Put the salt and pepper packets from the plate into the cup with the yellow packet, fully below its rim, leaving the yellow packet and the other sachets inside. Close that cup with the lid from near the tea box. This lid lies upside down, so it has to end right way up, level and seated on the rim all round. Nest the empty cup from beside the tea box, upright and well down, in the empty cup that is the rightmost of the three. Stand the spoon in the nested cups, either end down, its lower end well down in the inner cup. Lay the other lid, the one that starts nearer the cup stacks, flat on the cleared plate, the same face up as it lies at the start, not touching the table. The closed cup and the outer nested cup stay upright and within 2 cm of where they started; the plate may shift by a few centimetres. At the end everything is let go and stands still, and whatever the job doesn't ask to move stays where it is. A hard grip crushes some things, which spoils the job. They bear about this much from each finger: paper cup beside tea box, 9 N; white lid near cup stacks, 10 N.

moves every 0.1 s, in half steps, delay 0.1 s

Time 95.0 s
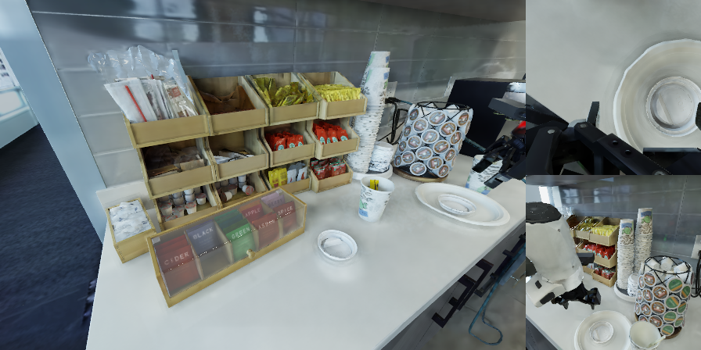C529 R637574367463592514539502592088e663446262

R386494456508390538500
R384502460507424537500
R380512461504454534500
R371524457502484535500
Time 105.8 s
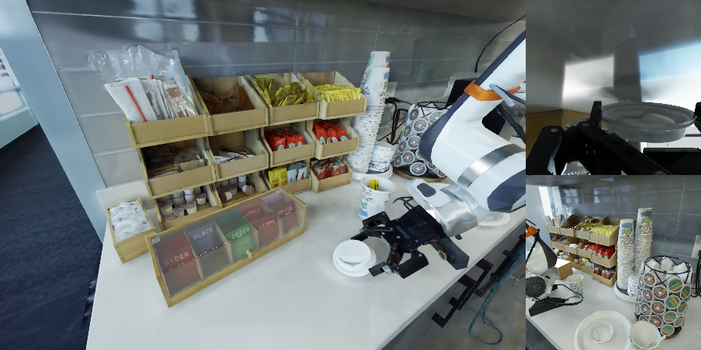C529 R551602333419559496504499400086e611457284

R502508499
hold
hold
R498496501
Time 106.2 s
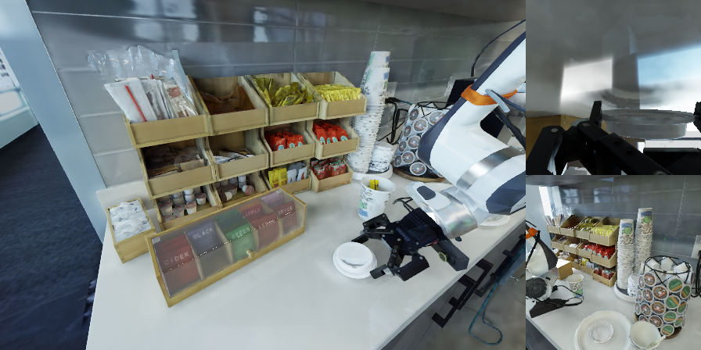C529 R552604333420560495506500400085e609458284

R498496501
R498494501
R498494501
R498494501
R498494501
R498494501
R498494501
R498494501
R498494501
R498494501
R498494501
R498494501
R498494501
R498480501
R498466501
R504426504501500493490
R510392506500500487490
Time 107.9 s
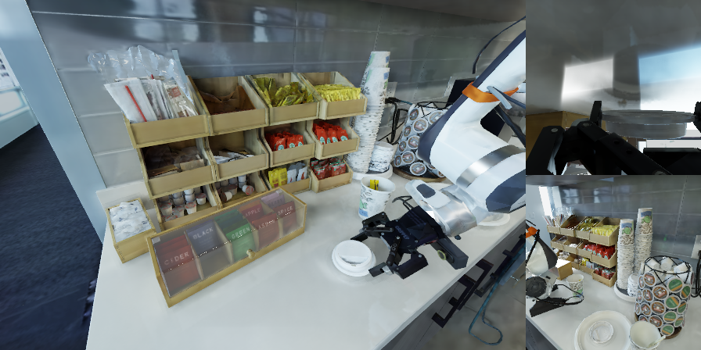C529 R552602333420560496505500400085e613456284

R517354516500500487490
R523326524499500489490
R538320541499500507490
R554326554497498521490
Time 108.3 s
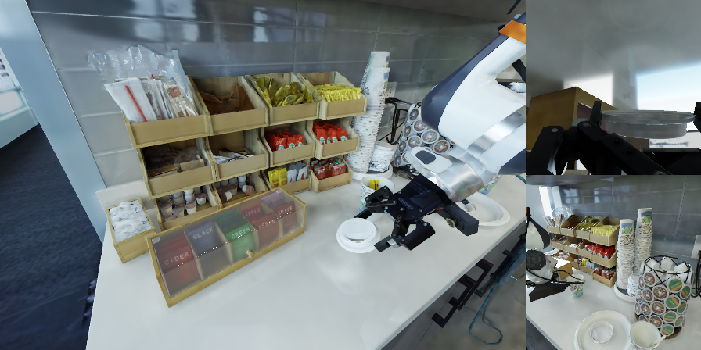C529 R554585338427569496507501400085e634449282

R574356568496496540490
R592382581494492550490
R581424569493490548490
R567456558495490538490
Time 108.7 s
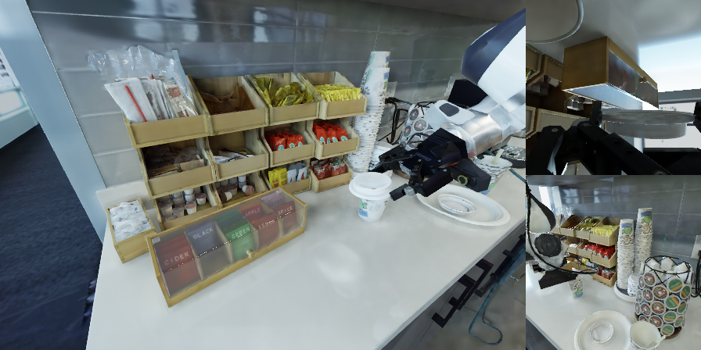C529 R563563351416554494507500400085e659447282

R546480551498488528490
R535496547501486520490
R530510552503486514490
R529520557505488511490
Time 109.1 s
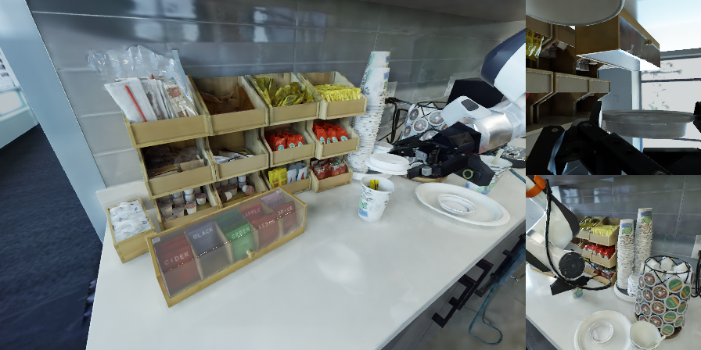C529 R572556358407534491509498400085e656448285

R529534557504488504490
R530546556504490503490
R534552555501490502490
R533550553500490504490
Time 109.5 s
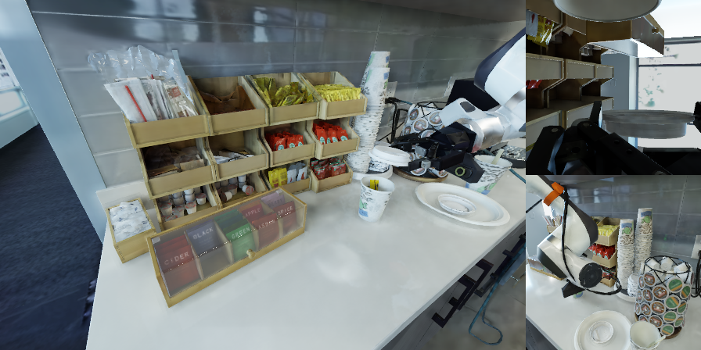C529 R576555365404527489512500401085e635450290

R536562554500492504490
R536572554500492504490
R527570540499492503490
R517566525498494501490
